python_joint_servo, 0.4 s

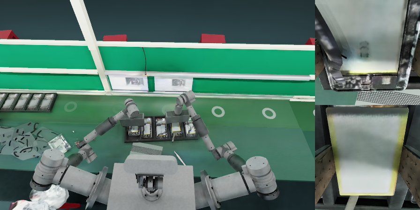R joints 142 -105 -92 -74 16 116 25, 453 -121 47, 0 1 -100, 15 -99 -1, 59. L joints 44 104 -64 -88 -33 116 -65, 409 163 53, -7 1 -100, 7 -100 -1, 76. Camera -165 -30 1217, 56 3 -83, 4 -100 -1
right.servo_j([2.482, -1.840, -1.602, -1.291, 0.278, 2.016, 0.430])
right.gripper.move(0.059)
left.servo_j([0.770, 1.824, -1.110, -1.528, -0.582, 2.025, -1.133])
left.gripper.move(0.076)

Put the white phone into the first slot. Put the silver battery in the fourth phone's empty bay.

right.servo_j([2.477, -1.846, -1.611, -1.271, 0.272, 1.991, 0.430])
right.gripper.move(0.053)
left.servo_j([0.830, 1.808, -1.095, -1.586, -0.565, 2.023, -1.132])
left.gripper.move(0.066)
